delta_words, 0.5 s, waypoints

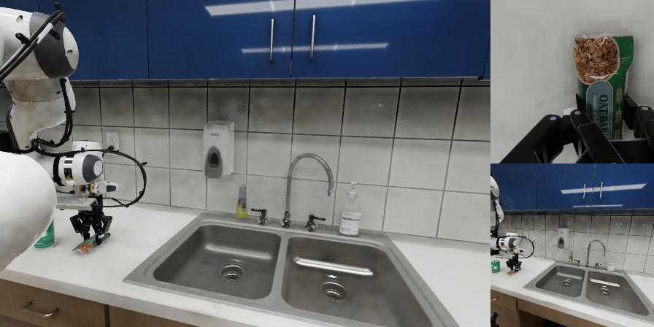R -515 414 780, 1 100 -2, -100 2 7, 38. Camera 432, 1 15 99, 100 -3 0

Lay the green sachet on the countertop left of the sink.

R left 7 down 3 away 6 tipaway 1 cw 1 tipleft 1 close 38
